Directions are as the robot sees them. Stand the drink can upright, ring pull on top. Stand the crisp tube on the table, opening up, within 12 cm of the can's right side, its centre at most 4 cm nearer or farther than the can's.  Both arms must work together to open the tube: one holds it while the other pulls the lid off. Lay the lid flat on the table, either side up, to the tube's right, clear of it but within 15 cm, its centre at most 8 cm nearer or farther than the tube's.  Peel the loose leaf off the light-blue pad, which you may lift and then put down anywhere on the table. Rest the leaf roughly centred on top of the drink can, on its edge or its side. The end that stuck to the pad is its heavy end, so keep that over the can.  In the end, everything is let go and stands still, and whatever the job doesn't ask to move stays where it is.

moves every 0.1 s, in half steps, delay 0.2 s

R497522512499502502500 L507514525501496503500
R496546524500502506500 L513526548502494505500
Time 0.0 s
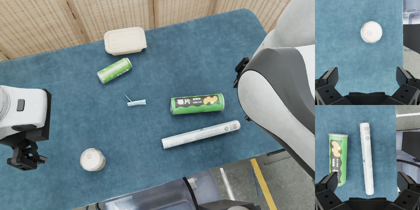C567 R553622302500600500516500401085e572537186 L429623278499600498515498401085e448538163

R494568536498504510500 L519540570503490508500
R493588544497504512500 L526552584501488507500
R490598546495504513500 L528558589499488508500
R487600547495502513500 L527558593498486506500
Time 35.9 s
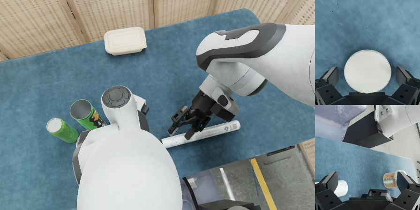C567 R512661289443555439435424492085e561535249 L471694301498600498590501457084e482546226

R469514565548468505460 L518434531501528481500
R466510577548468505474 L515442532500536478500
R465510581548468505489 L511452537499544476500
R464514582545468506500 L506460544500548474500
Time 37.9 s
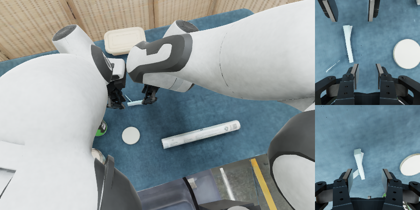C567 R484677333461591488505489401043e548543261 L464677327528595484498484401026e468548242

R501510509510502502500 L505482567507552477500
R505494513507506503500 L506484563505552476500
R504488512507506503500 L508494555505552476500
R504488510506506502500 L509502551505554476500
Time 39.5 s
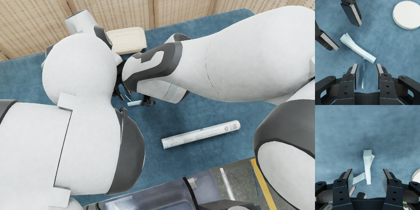C567 R482683334459591496510500400043e546546264 L465685338533586462429497430026e466568262

L505474519504508495500
L503474519504506495500
L502476516504504495500
L501484509
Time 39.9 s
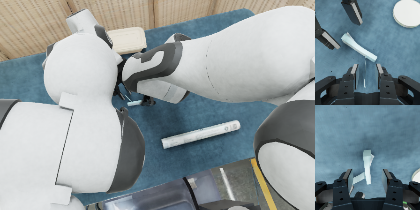C567 R482682334459591496510500400043e546546264 L465685340533586462428498431026e466568263

L501490503
L501496498
L503498497
L503498497
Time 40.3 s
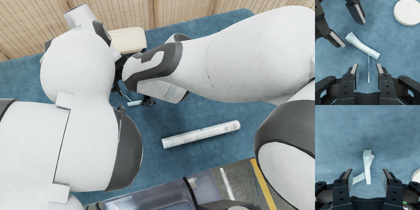C567 R482682334459591496510500400043e546546264 L465683342534586463426500432026e465568263

L503498497
L503498497
L503498497
L502498496
L502498496
L502498496
L502498496
L502500496
L502500496
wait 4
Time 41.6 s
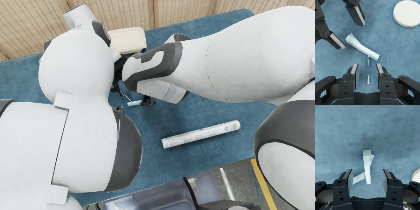C567 R482682334459591496510500400043e546546264 L465682341534586463427500432026e465568263

hold
R499520502 L499520502
R497540501 L497540501
R497554503 L495554502
R496564505 L493564506
R495554507 L496554509
R494536510 L497540514
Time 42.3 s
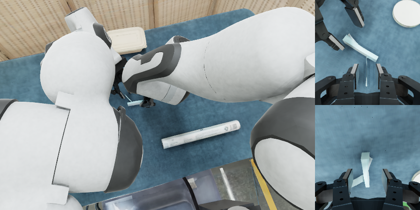C567 R482685333460591495509499400043e546547266 L465685340534586462427499432026e466568263

R492520514 L498526516
R492510514 L499516517
R492506514 L501512520
R493506512 L501512520
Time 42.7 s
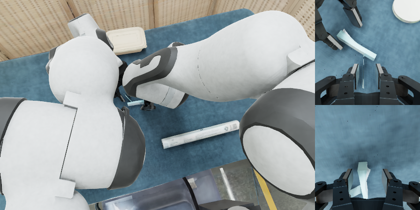C567 R482690333460592495509498400043e545550269 L465689339533586461427498432026e466570264

R496508509502498501460 L498512516503498499474
R497508507502498501460 L497512514500498500474
R500508504500498500460 L495508511500500500476
R501504503500500500473 L494504508500500500491
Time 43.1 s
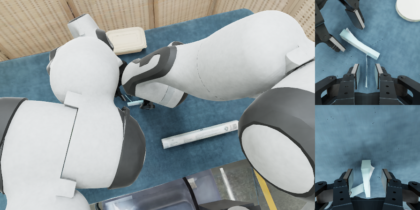C567 R481690334460591496510500400034e545550269 L465690340534586463427500432017e466571264

R502500501500500500488 L496502505
R502500501500500500488 L497502501
R503500499500500500488
R503500499
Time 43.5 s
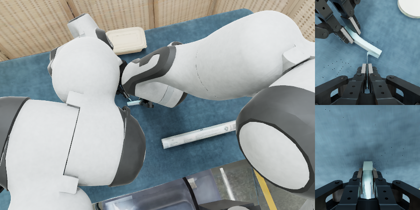C567 R481691335460591496510500401012e544551270 L465690341535586463427500431001e466572265

R503500499
R503500499
R503500499
R501500498 L491498507
R501500498 L480494518
R501500498 L473482524
R501500498 L468470526500502500499e492512510
R501500498 L473450519498506499499e492500503
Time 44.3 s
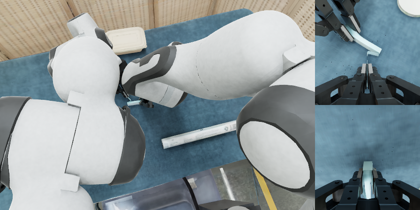C567 R481691335459591496510500401012e544551270 L464690342534586463427500431001e466573266

R501500498 L479432515498506499499
R501500498 L488416508500508500499
R501500498 L490404498500510500499
R501500498500500500531 L490394487500512500499
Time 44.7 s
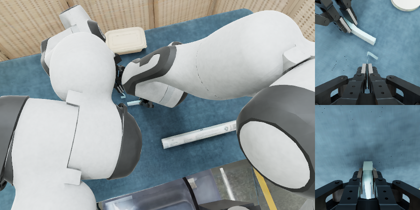C567 R481691335459591496510500401012e544551270 L459685346534586463426500433001e465574267

R501500498500500500531 L489384478499512502499
R501500498500500500531 L487380473498514504499
R501500498500500500521 L488380471498514504499
R502474501500500500509 L489382469498514504499
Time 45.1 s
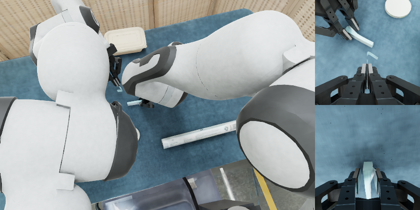C567 R481691335460591496510500400028e544551270 L457674347533586462423501436001e463571265

R503448503 L489384469498514504499e503448462
R513428510 L487386469498512504499e503452462
R525410512 L484388470498514504499
R540404512498500499540 L482392469498514506499
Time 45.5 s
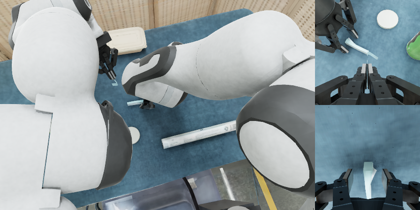C567 R481690335459591497510501400043e545550269 L456658345532586460420502440001e462565262

R553404509496500498540 L482394469498514506499
R565410505495500496540 L473404465498512504499
R573416502493498495530 L467412458498512504499
R576422499494498493518 L456430449498512504499
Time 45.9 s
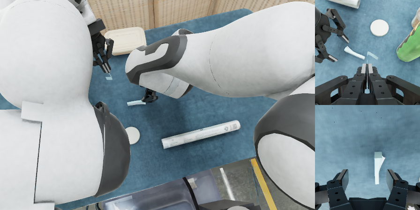C567 R484680340457590498509502400062e548546265 L454644344529586458416501445001e462561259

R577422497494500493506 L449444440498512504499
R575424496496500494500 L441462428498512504499
R573424495496500494500 L435478415497512501499
R557440489496498494500 L433488405497512501499e495444439
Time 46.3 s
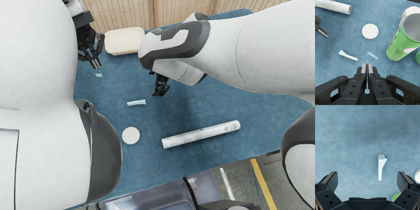C567 R493671344457590498510502400085e552542260 L448636341526587457414501450001e460557256

R540458482496498494500 L431494405498512499499e494442437
R525474476494498493500 L431498405500512500499
R516484472494496493500 L433500405500512500499
R516486472494496493500 L435504406500512500499
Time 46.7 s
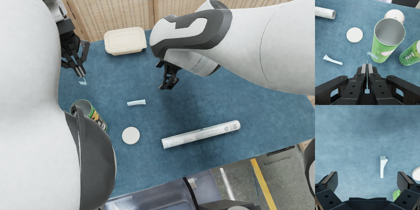C567 R499664346456590498509502400085e554539256 L437634332523586454411499455001e459553252

R514486476496498494500 L437508407501512498499
R515484480496500494500 L440516410503512499499
R511484485 L443524412503512499499
R506488492 L452534417501512498499e486462451
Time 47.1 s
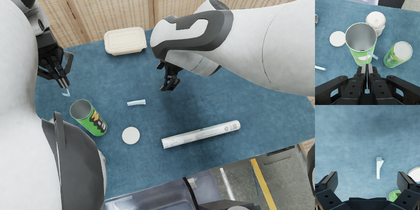C567 R500664344458591496511501401085e555539255 L426635322520586453409499459001e458548247

R500494496 L463538426501512498499e489470459
L473540435501512498499
R497506501 L486528451500510500499
R498508504 L490524455500508500499
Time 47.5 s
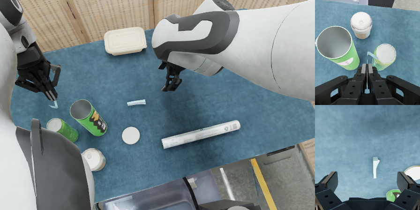C567 R501661342459591496510500401085e555537253 L417639314519586453407500463001e457546244

R500506506 L491520459500508500499
R499506508 L488520461500508500499
R497506507 L490518461500508500499
R497504507 L492518462500506500499
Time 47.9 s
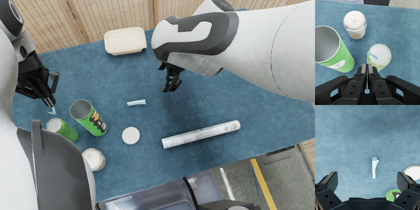C567 R501662342459591495510499401085e555537252 L415643312518586453406500465001e457545244

R497504507 L492516462500506500499
R497504507 L492516462500506500499
R497504507 L492514462500506500499
R497504507 L497510466500506500499
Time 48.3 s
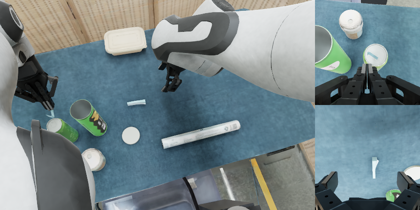C567 R501662342459591495510499401085e555537252 L413646310517586453406500466001e457545244

R497504507 L500506470498506499499
R497504507 L502504473e475476470
R497502507 L502502473e475476470
R498500506 L504502476
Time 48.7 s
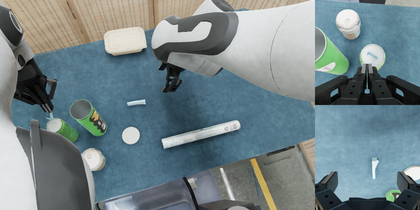C567 R501662342459591495510499401085e555537253 L412647309517586453406500467001e457545244

L505502476
L506500481
L507496488
L507492494
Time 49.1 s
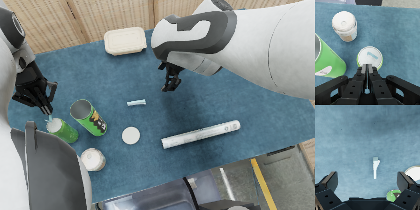C567 R501662343459591495510499401085e555538254 L412648307515586451405499469001e456545243

L504492500
L501494503
hold
L497504503
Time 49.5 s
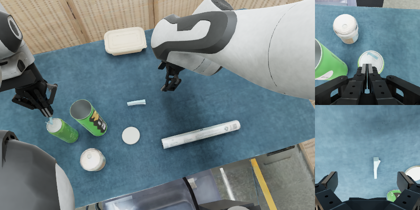C567 R501662343459591495510499400085e555538254 L413647305516586452405501469001e453542240

L497506501
L497506501
L496504500
L495504502
L495504502
L495504502
L495502502
L497500503
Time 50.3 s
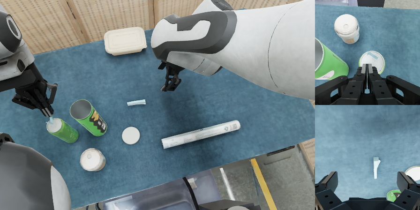C567 R501662343459591495510499401085e555538254 L413647305517586452405501468001e453542239

L497498503
L498496504
L498494504
L498494504
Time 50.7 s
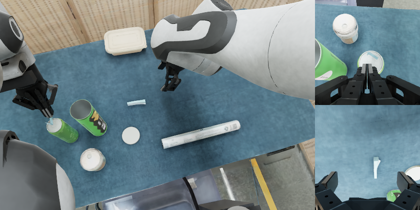C567 R501662343459591495510499401085e555538254 L413648305516586451405500469001e453542240

L499496502
hold
hold
hold
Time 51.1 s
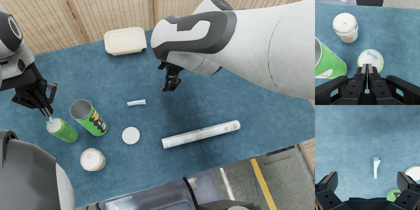C567 R501662343459591495510499401085e555538254 L412647306516586452405500468001e453542240

hold
L505510493
L505522489
L505530487
L506536485
L508538490
L509536495
